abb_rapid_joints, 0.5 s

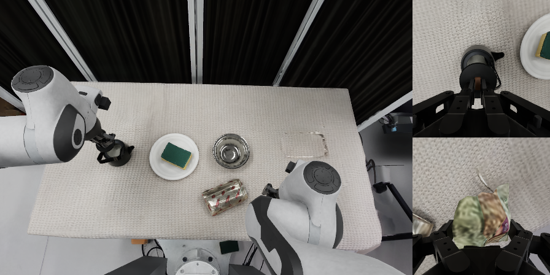R joints -48 -13 58 -165 14 154 -24, 339 -236 81, -4 -9 -100, -42 -90 10, 75. L joints 4 -1 7 -142 0 140 -26, 461 335 158, -1 0 -100, -15 -99 0, 8. Camera 238 19 849, 36 0 -93, 9 -100 3
T_ROB_R: MoveAbsJ [-47.9,-12.8,58.1,-164.6,14.4,153.8,-24.3], vmax, fine, tool0;
T_ROB_R: g_MoveTo 74.9;
T_ROB_L: MoveAbsJ [3.8,-1.3,6.8,-142.1,0.4,140.3,-26.4], vmax, fine, tool0;
T_ROB_L: g_MoveTo 8.4;

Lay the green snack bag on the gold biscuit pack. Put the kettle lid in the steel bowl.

T_ROB_R: MoveAbsJ [-57.5,-8.0,82.0,-154.9,12.1,147.3,20.7], vmax, fine, tool0;
T_ROB_R: g_MoveTo 75.0;
T_ROB_L: MoveAbsJ [3.8,-1.2,6.8,-142.0,0.4,140.5,-26.4], vmax, fine, tool0;
T_ROB_L: g_MoveTo 0.0;
